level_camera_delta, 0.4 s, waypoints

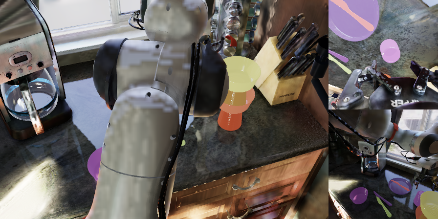R 96 734 900, 3 100 -2, 68 -1 73, 88. Camera 860, 0 72 69, 100 0 0

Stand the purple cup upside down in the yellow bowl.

R496565505501500503501
